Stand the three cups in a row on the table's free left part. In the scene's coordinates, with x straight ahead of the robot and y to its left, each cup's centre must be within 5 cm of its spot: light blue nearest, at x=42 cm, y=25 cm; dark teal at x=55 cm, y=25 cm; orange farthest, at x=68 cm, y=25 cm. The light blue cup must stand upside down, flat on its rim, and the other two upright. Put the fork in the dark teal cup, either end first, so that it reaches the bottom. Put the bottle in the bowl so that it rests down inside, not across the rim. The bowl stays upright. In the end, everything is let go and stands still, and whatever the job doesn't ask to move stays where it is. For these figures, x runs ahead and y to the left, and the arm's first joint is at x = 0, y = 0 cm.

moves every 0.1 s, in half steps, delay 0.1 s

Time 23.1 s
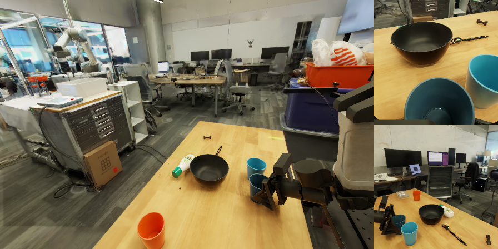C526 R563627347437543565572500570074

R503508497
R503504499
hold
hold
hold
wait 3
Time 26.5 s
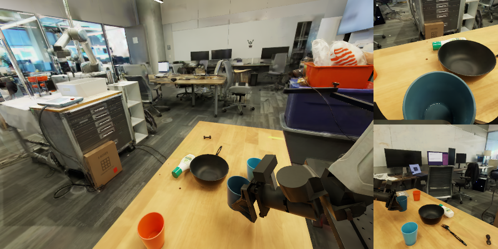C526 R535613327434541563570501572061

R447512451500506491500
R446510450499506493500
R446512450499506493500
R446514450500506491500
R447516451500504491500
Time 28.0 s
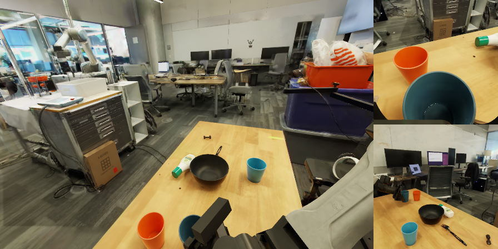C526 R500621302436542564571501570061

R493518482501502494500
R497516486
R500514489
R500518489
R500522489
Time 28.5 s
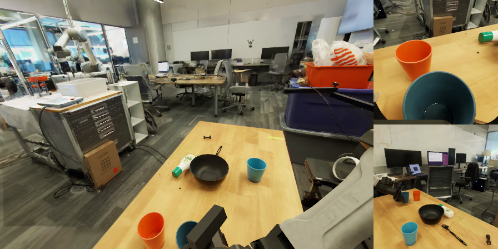C526 R499624301437543564571500570061

R500522489
R499516488
R496506489
R494498489
R494494489
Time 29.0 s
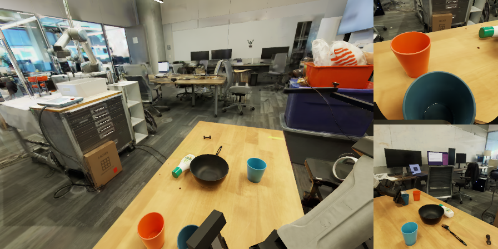C526 R500628301438544565571499570061

R496496489
R496496489
R498498490
R501502494
R505506498
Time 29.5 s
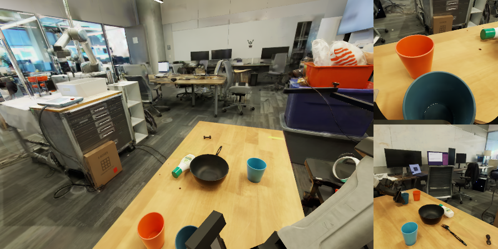C526 R498626299437543565572500570061

R505508502
R505506504
hold
hold
hold
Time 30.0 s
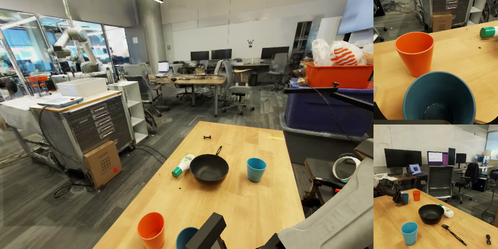C526 R499627299438544565572499570062

hold
R499498502500500500514
R499498502500500500513
R499498502500500500510
hold
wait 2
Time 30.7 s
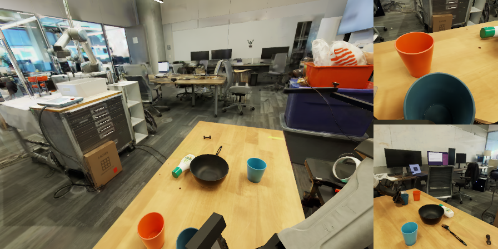C526 R499627299438544565572499570074

hold
R499458487499500508500
R500420474498500514500
R516416463499500513500
R523412449496498514500
R534416443502494505494
R550428446509490495494
R565430465516486483488
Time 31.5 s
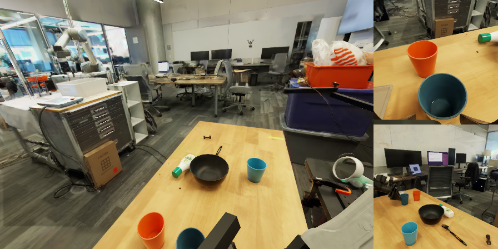C526 R505617291435541563570500572067

R573424482521482477488
R567414512526480474488
R559408535529478473500
R541416555530478476495
R530428566529476473500
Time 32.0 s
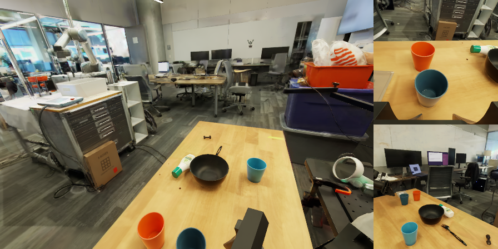C526 R517604291434542562559479578049

R512446582529476473500
R500454590528474475500
R488470587528472477500
R482480582528470477500
R474498574526470476500
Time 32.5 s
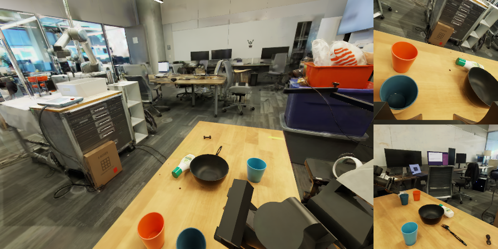C526 R518599310435543563545455577048

R472516569526470474500
R475524548520476478500
R466526548520476480500
R457514553523474482500
R445502565526472485500
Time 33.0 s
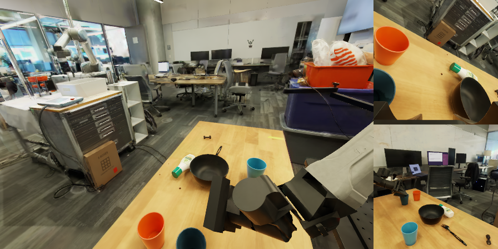C526 R515604322435545561527439574048

R442498577528474486500
R440502576529474484500
R440506572530472482500
R441510566530472482500
R441512566530472481500
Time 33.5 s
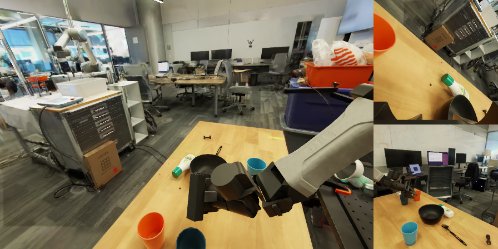C526 R505605338432542560512425565048

R441514566532472481500
R440516567532472481500
R442520566532472481500
R442524566530472481500
R446530564533470480500
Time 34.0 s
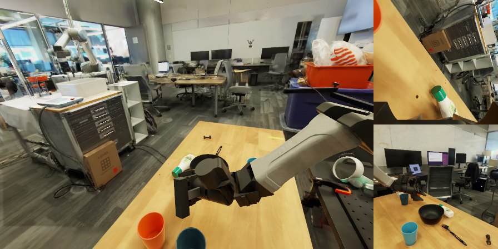C526 R493611353429539559493413549048

R451536557531470479500
R468532538523476482500
R475534528521478483500
R478532521520480485500
R476530520518480488500
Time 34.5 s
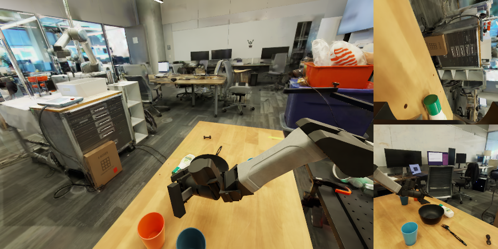C526 R488616361426537556481409536048

R482532521516482489500
R488526517510486491500
R490518518510490493500
R489510515509490495500
R488510512509490495500
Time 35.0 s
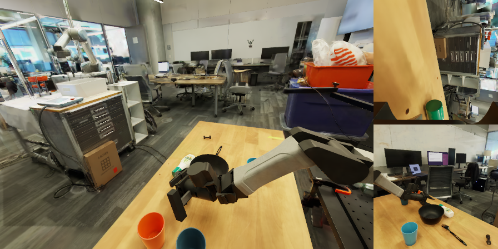C526 R486620364425537554475408528048

R492516514509490495500
R494522515507492494500
R495526517507492494500
R497520512504492495500
R499514508504494495500
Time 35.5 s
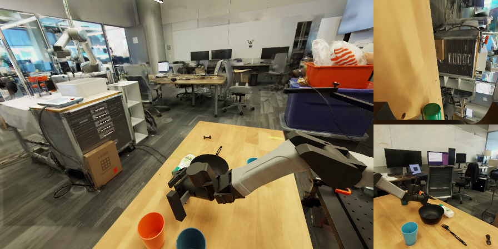C526 R484622366424536553472407523048

R498510504502494496500
R499508502
R499508502
R499508502
R501508503
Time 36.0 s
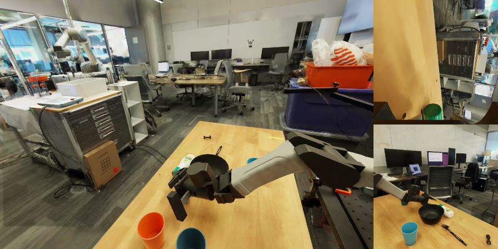C526 R484622366423537552471407522048

R501508503
R501508503
R502508501
R501504498
hold
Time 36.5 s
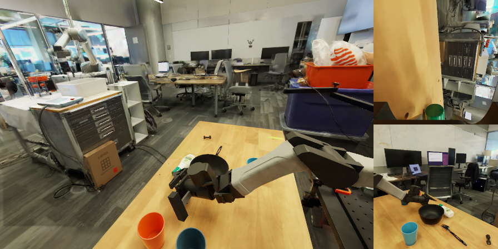C526 R485624367423537552470407522048

R498496499
R498496499
R498496499
R498496499
R498496499
R498496499
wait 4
R503502508
R508506517
R509512524
R510516533
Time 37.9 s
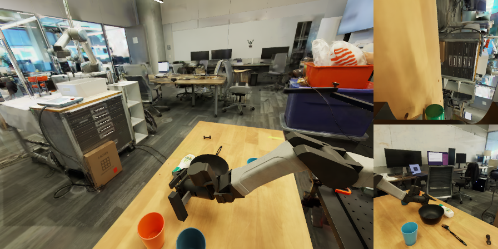C526 R485624368423537552470407522048

R506518536
R503518534
R499516522
R498516514
R497518512
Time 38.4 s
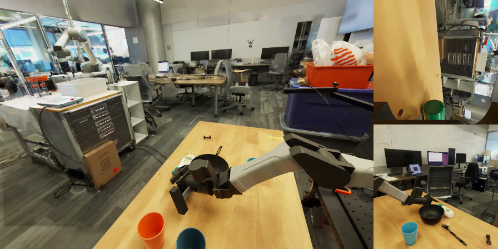C526 R484624374423535553472406522048

R498520514
R503522514
R504524517499498493500
R501524518501498494500
R501522513
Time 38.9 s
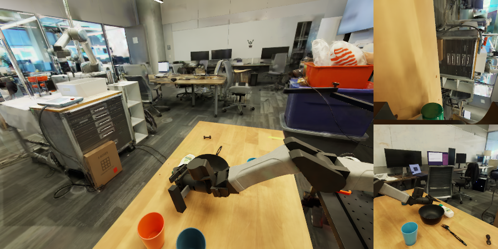C526 R483625376422535552473406521048

R503520508
R507520505499500493500
R505516502
R505514502
R505514502
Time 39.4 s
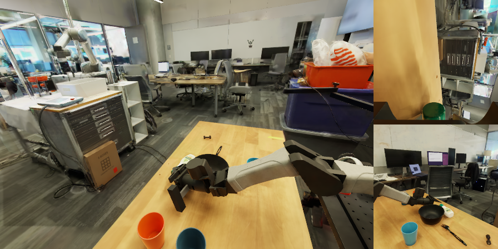C526 R483626377422535552472406521048

R505514502
R505512502
R505512502
R505512502
R505512502
R505512502
R505510502
R505510502
R504512502
R504510502
R504510502
R504510502
R504510502
R504508502
R504510502
R504508502
R504508502
R504508502
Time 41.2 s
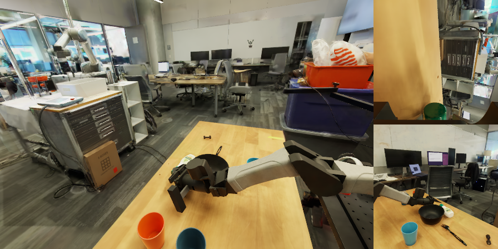C526 R483626377422536552471407520045

R504508502
R504508502
R504508502
R504508502
R504510502
R504510502498500499492
R504510500498500499492
R503506499498500499483
R501500498498500499483
R501500498498500499483
R500500496498500499483
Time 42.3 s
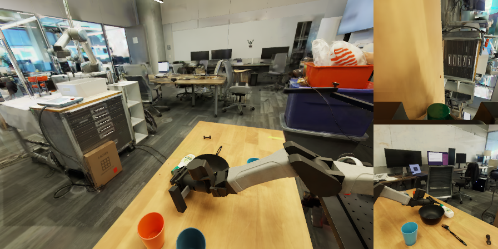C526 R483628377422536551471407521032

R500498496498500499492
R500498496498500499492
R487450494500500504492
R476400494502500510490
R473398486501500507490
